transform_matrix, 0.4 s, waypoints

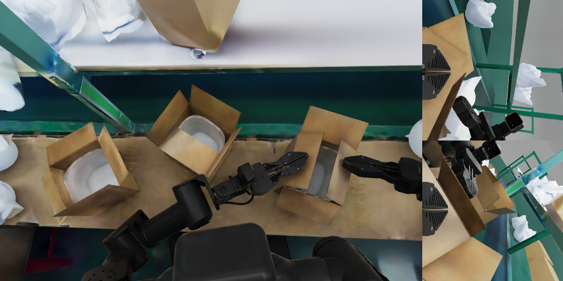R 235 -385 242, 42 88 -22, 71 -48 -52, 2. L 272 -264 248, 29 -95 -7, -95 -30 6, 2. Camera 150 -30 1043, 26 2 -96, -16 -99 -6
right matrix: 0.564 0.709 0.423 0.235 -0.061 -0.475 0.878 -0.385 0.824 -0.521 -0.225 0.242; gripper: 0.002
left matrix: 0.082 -0.953 0.292 0.272 -0.049 -0.297 -0.954 -0.264 0.995 0.064 -0.071 0.248; gripper: 0.002

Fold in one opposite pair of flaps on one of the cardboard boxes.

right matrix: 0.486 0.823 0.295 0.249 0.098 -0.386 0.917 -0.367 0.869 -0.417 -0.268 0.215
left matrix: 0.083 -0.970 0.227 0.259 -0.088 -0.234 -0.968 -0.284 0.993 0.060 -0.105 0.218; gripper: 0.003
